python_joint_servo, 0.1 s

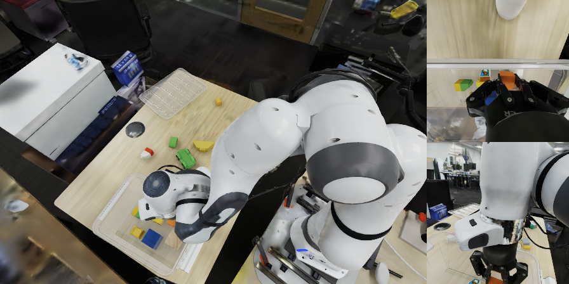R joints -2 17 30 -138 -15 152 -59, 425 242 68, -1 0 -100, -99 -17 1, 40. Camera 203 311 939, 31 -40 -86, -79 -61 0
arm.servo_j([-0.040, 0.291, 0.524, -2.416, -0.263, 2.661, -1.026])
arm.gripper.move(0.040)

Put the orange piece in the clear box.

arm.servo_j([-0.033, 0.286, 0.516, -2.424, -0.276, 2.675, -1.014])
arm.gripper.move(0.056)
